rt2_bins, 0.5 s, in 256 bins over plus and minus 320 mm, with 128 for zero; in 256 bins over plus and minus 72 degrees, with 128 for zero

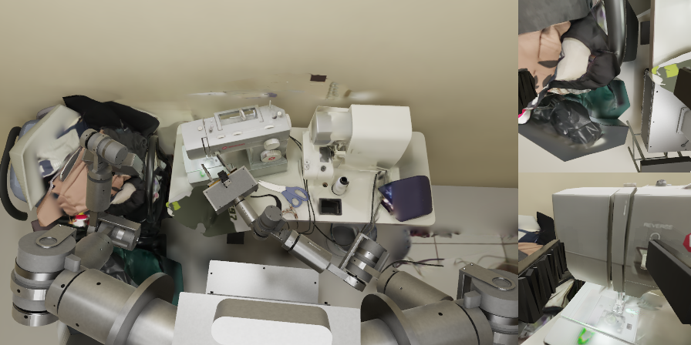R 464 215 258, 77 63 -9, 64 -77 0, 55. L 414 518 206, 1 -2 -100, -5 -100 2, 96. Camera 3 23 1458, 34 2 -94, 8 -100 1

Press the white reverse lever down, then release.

0 133 129 128 128 128 128 109 128 128 128 128 128 128 1
